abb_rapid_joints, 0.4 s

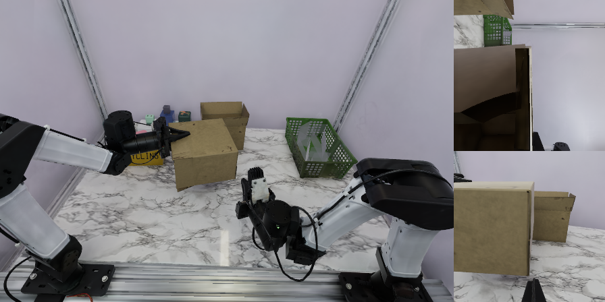R joints 80 109 36 71 59 1, 216 -36 166, 94 35 0, 35 -94 0, 0. L joints -20 90 38 50 46 -90, 343 145 237, 42 -91 -1, 2 -1 100, 2. Camera -207 31 640, 77 -2 -64, 1 -100 5
T_ROB_R: MoveAbsJ [79.6,108.9,36.5,71.4,59.2,1.1], vmax, fine, tool0;
T_ROB_R: g_MoveTo 0.0;
T_ROB_L: MoveAbsJ [-19.8,89.7,38.1,49.8,45.6,-90.2], vmax, fine, tool0;
T_ROB_L: g_MoveTo 2.1;

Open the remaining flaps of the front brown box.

T_ROB_R: MoveAbsJ [79.7,108.9,36.5,69.8,58.9,1.1], vmax, fine, tool0;
T_ROB_L: MoveAbsJ [-19.8,89.7,37.9,49.9,45.4,-90.2], vmax, fine, tool0;
T_ROB_L: g_MoveTo 0.0;
